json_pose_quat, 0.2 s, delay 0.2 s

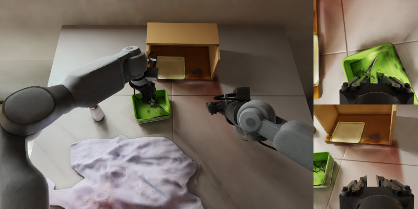R 548 -216 97, 55 21 -81, 18 -98 -13, 25. L 576 -5 32, -4 -29 -96, -99 16 0, 16. Camera 127 -9 936, 45 0 -89, 0 -100 0
{"right": {"position": [0.548, -0.216, 0.097], "rotation": [0.089, -0.949, -0.066, -0.294], "gripper": 0.025}, "left": {"position": [0.576, -0.005, 0.032], "rotation": [0.111, 0.642, -0.753, 0.098], "gripper": 0.016}}

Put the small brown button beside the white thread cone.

{"right": {"gripper": 0.026}, "left": {"position": [0.561, 0.005, 0.033], "rotation": [0.092, 0.794, -0.588, 0.123], "gripper": 0.015}}
